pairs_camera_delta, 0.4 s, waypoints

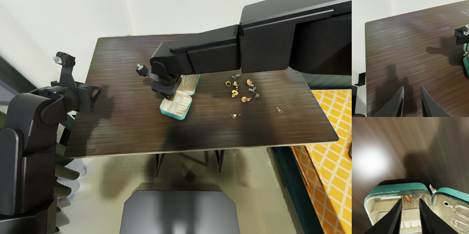R -22 -80 562, 4 43 90, 40 -83 38, 24. L -238 -81 462, 22 -40 89, 96 24 -13, 24. Base. Camera 486, 0 -50 -86

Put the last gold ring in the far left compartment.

R: position x=+44 y=+3 z=-30 rotation rx=+0.0 ry=+3.5 rz=+6.7 grip=+12 | L: position x=+0 y=+0 z=+0 rotation rx=-0.1 ry=+0.1 rz=+0.0 grip=+1 | base forward=+0 left=+0 turn_left=+0.1
